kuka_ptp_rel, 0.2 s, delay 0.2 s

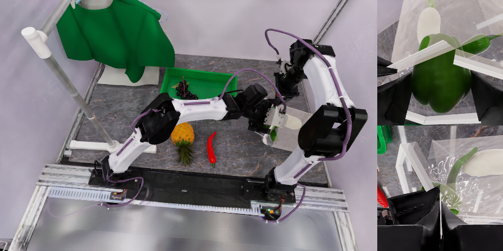R joints -3 98 95 -77 -4 -2, 313 -306 194, 18 6 -98, 2 -100 -6, 1. L joints -63 134 112 -10 19 45, 266 -286 141, 7 -87 -49, -86 20 -48, 77. Camera -184 13 837, 49 2 -87, 8 -100 2

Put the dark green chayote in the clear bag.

R: GRIP(0.0)
L: PTP_REL {A1 0.00, A2 -0.10, A3 -0.12, A4 0.06, A5 0.01, A6 0.03}
L: GRIP(37.1)
